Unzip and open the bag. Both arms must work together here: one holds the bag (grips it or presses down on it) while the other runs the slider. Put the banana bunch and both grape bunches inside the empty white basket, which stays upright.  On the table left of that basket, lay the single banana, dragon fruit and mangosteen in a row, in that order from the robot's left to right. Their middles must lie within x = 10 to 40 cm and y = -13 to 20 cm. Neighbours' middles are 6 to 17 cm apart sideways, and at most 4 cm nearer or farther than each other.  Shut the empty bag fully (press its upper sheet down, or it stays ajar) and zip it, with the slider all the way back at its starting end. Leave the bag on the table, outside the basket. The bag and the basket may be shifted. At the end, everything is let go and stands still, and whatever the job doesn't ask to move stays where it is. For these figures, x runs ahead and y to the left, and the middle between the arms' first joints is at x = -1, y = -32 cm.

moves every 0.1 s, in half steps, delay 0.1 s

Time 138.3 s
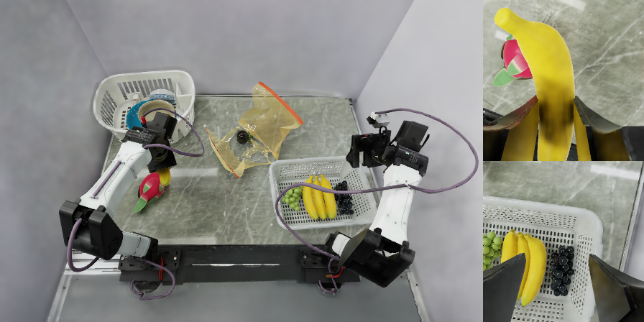C559 R600678361485568571598501519069 L435695357476589539592507539035

L435536512502520501490
L447526515502516501490
L450522519504520502490
L448524523504522500490
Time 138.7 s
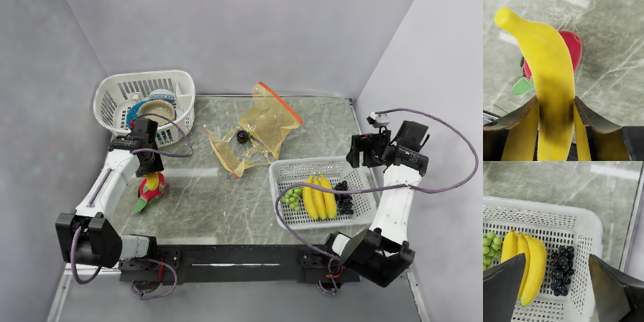C559 R600678361485568571598501519069 L424699355478590539594508534035

L431532517502522501490
L444524516502518501490
L446522522504520500490
L444524523506522501490
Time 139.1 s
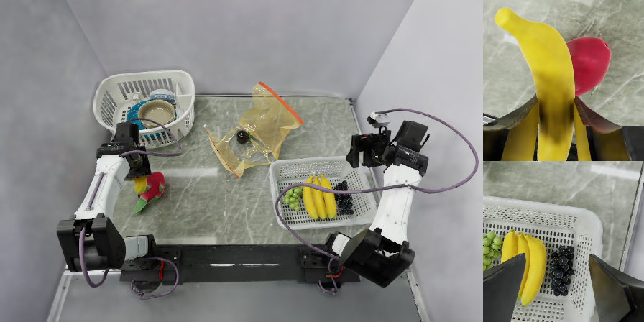C559 R600678361485568571598501519069 L414703353479590537595509531035

L428530518504522500490
L441522519504518502490
L445526524505522502490
L443534525504526502490
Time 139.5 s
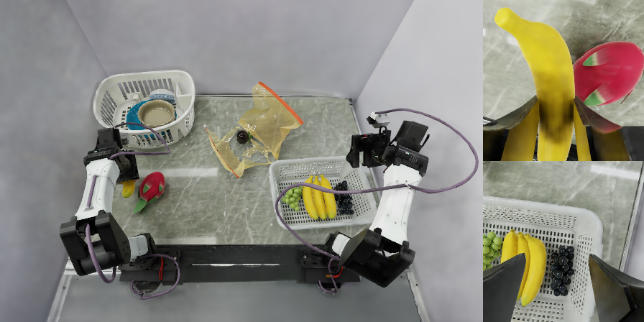C559 R600678361485568571598501519069 L403707351480590538596510527035

L432550520502526501490
L445540519502520501490
L462554525504518500490
L478564529504516500490
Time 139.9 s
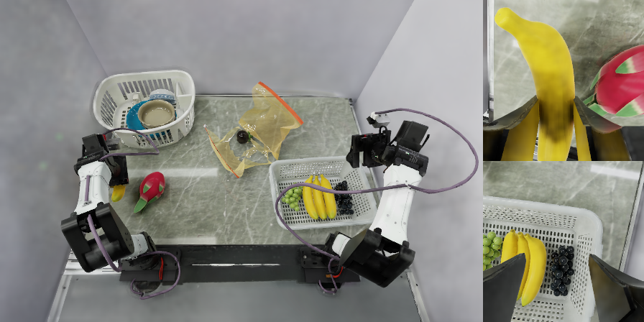C559 R600678361485568571598501519069 L394712349482591538597510522035

L478572529505512498490
L481570528505508498490
L485556533509506500490
L491546535510506502490
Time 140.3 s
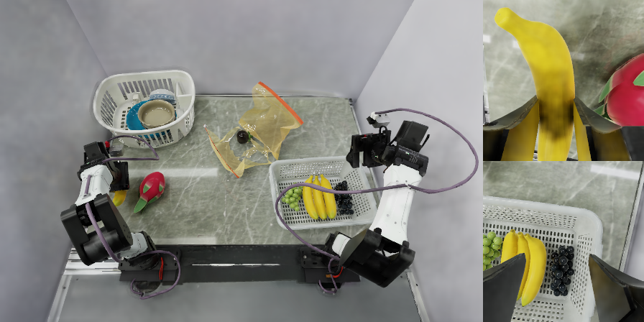C559 R600678361485568571598501519069 L393722349484592537598510518035

L493536534508506501490
L495532531506506501490
L494528528507504499490
L496530524505504498490
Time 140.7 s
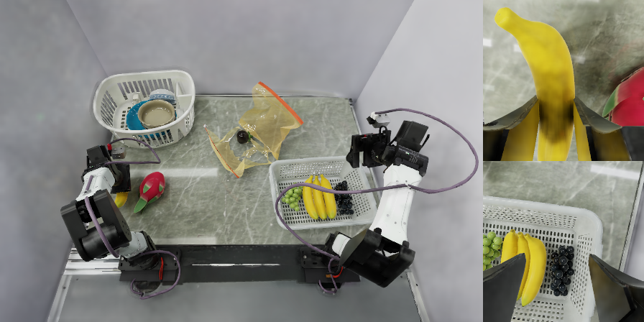C559 R600678361485568571598501519069 L392726350483591539598511517035

L498530523505504498490
L498530523
L499530522
L499526522
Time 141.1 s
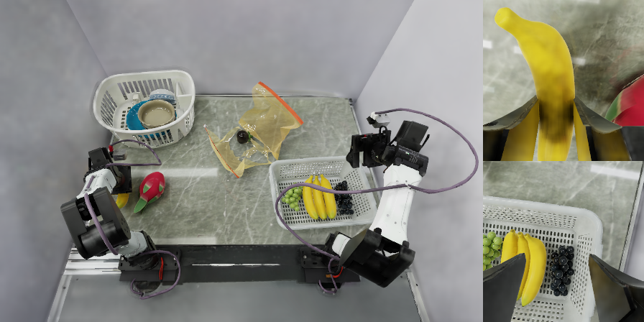C559 R600678361485568571598501519069 L392729350483590540598510517035

L499520522
L499516522
L499512522
L500514520
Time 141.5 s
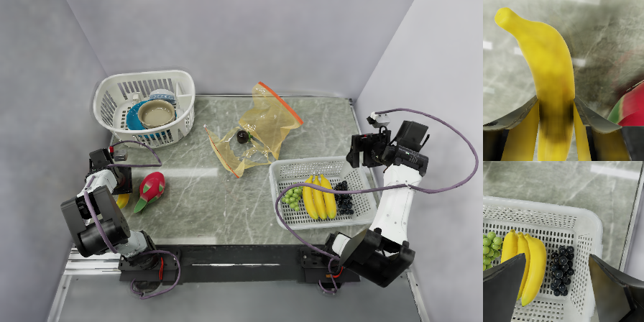C559 R600678361485568571598501519069 L392730351483590540598511517035

L501514518
L500512515
L499504513
L498496510
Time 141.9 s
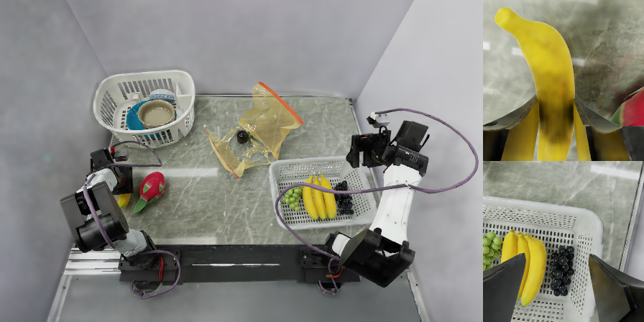C559 R600678361485568571598501519069 L392733352485590540598509517035

L499494508
L498496504
L499496502
L499496502
L499496502
L499496502
L497496501
L497496501
L497496501
L499496502
hold
L499496502500500500518
L497498501500500500518
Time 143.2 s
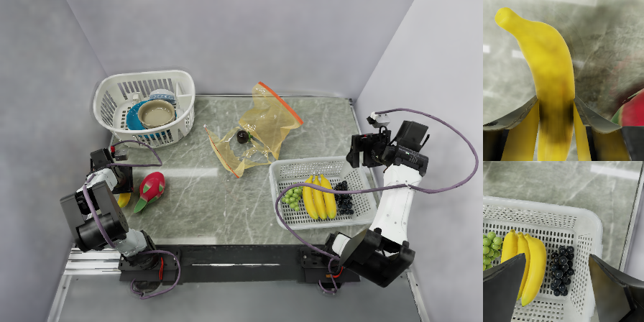C559 R600678361485568571598501519069 L392732353485590541598509516036

L498498499500500500517
hold
hold
hold
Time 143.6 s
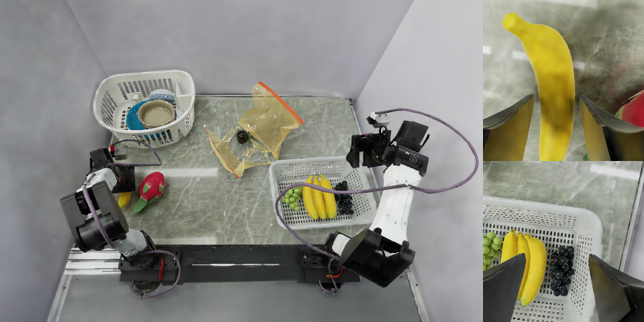C559 R600678361485568571598501519069 L392732353485590542598509516053

hold
L504476491
L507448485
L510416478
L510392474
L525390470
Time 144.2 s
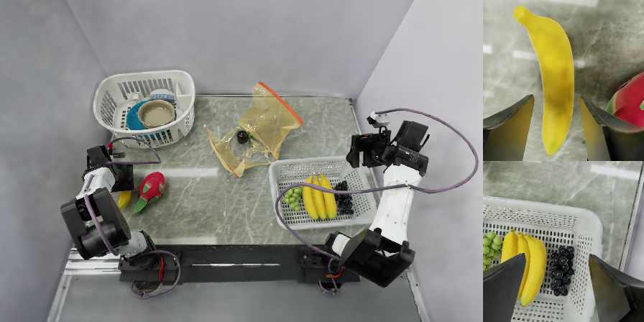C559 R600678361485568571598501519069 L392721352484588544598510516053

L539400463495500496500
L573414469500508491500
L601420480505512489500
L627426492513516486500
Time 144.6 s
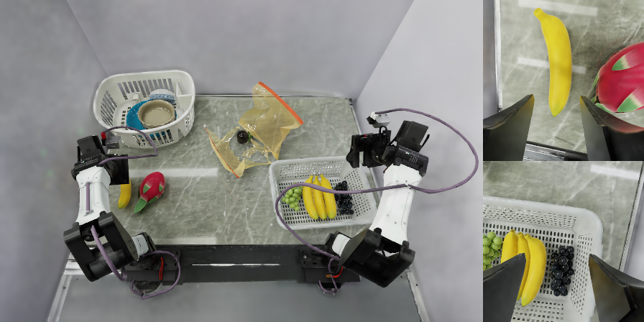C559 R600678361485568571598501519069 L399705350485586548599510511053

L635424502517514486500
L618436505517510486500
L600448508515504487500
L582458508513500491500
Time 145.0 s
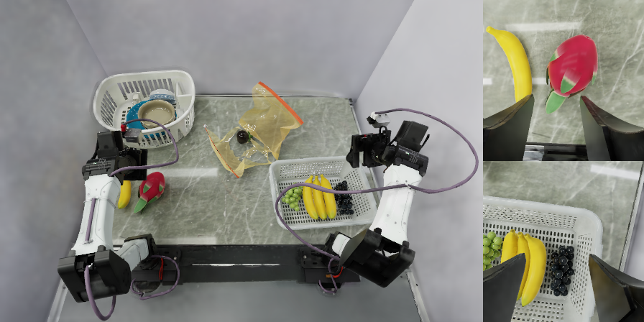C559 R600678361485568571598501519069 L419693352499581558600504497053

L554472507508496493500
L555472514511496494500
L557470519513496495500
L573466524518500495500
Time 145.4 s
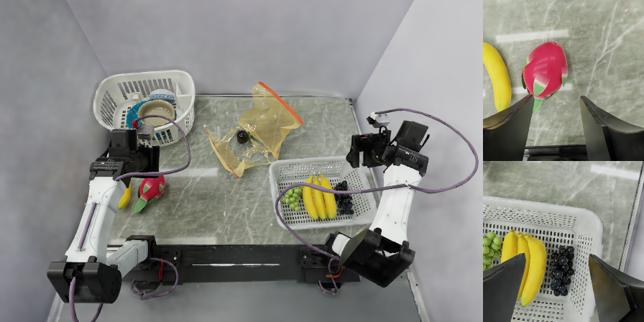C559 R600678361485568571598501519069 L430690353504579561600501493053

L559468525518498495500
L555472534517490497500
L558472542514486498500
L576472550514486498500
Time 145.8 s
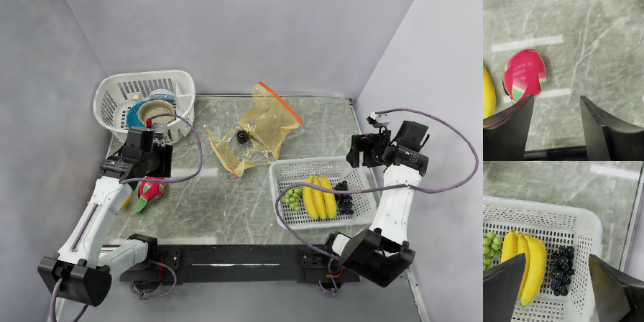C559 R600678361485568571598501519069 L440687353508577563599500488053

L558476546514486498500
L556482547514482498500
L557484548514480498500
L576484556516482498500
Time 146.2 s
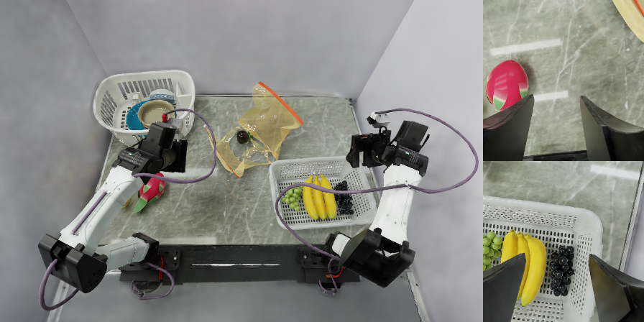C559 R600678361485568571598501519069 L452685358507576564599501488053

L563488550515484496500
L558492551515484496500
L560490551515482496500
L579488558517484497500
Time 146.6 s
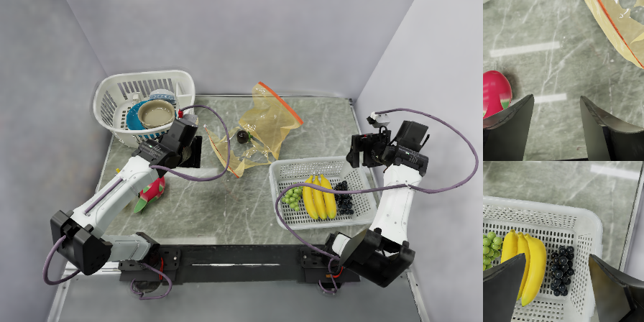C559 R600678361485568571598501519069 L462686363506575565599501490053

L567492550515486496500
L564496549515486496500
L564494549515484496500
L581490554518486495500
